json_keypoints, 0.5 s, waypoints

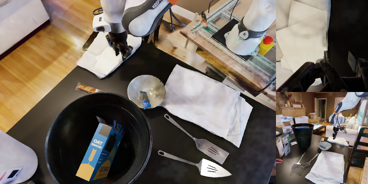R 527 -317 89, 2 2 -100, -13 99 2, 40. Camera 816 124 737, -30 -34 -89, -74 67 0
{"arm": {"points": [524.5, -319.7, 208.6, 531.0, -347.0, 88.1, 522.8, -287.1, 89.2]}}

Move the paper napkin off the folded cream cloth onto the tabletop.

{"arm": {"points": [533.3, -330.1, 196.6, 537.7, -360.3, 76.7, 529.2, -300.6, 76.5]}}
